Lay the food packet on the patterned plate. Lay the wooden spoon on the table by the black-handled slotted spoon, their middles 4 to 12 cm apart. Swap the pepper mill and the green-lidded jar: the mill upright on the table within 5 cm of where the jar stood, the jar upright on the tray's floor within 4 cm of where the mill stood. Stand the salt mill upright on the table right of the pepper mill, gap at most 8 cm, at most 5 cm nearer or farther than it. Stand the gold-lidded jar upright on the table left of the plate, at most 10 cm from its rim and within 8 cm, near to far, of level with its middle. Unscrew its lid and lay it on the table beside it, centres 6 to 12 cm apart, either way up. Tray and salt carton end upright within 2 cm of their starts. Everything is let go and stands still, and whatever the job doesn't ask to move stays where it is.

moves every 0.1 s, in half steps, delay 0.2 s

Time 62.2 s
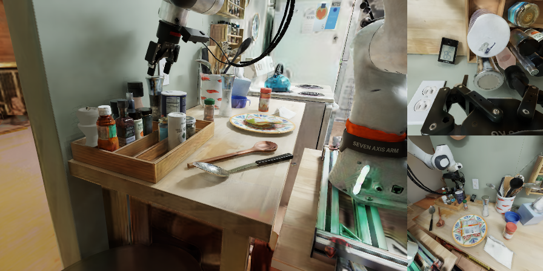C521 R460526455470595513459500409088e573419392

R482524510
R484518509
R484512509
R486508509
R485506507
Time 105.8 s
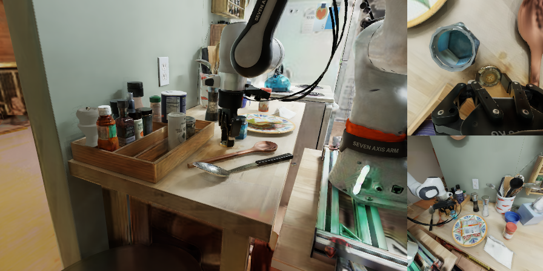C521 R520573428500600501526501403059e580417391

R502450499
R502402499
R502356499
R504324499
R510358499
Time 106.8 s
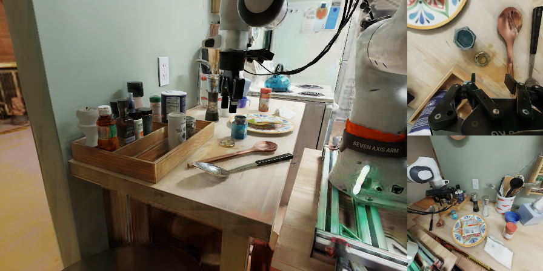C521 R520540426500600497528498404062e612415384

R539422496509504501500
R529466506510506499500
R524492509510506497500
R522504510509506495500
R520506510509506495500
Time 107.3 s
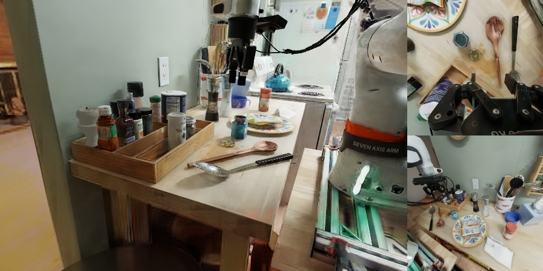C521 R523524423497600497528498404062e628419379

R517502507507504496500
R510498505
R505496503
R503496501
hold
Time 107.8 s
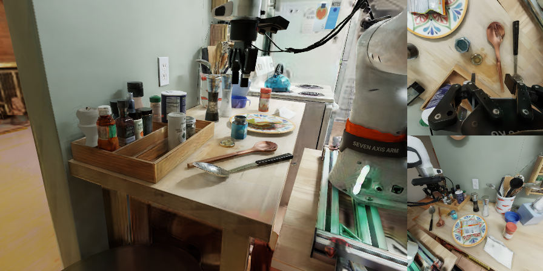C521 R526525425500600501526501403062e629419378

hold
hold
hold
hold
hold
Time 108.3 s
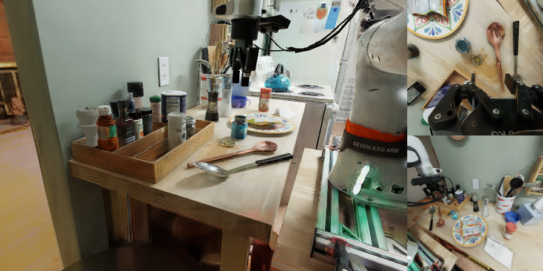C521 R526525425499600501526501403062e629420378

hold
hold
hold
hold
hold
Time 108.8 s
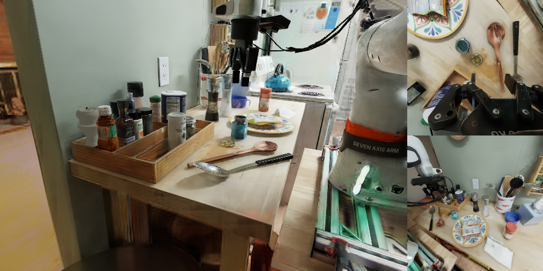C521 R526525425499600501526501403062e629420378

hold
hold
hold
hold
hold
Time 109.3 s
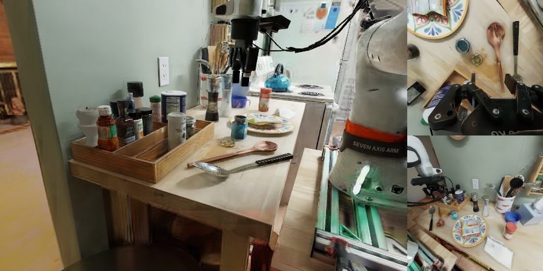C521 R526525425499600501526501403062e629420378

done
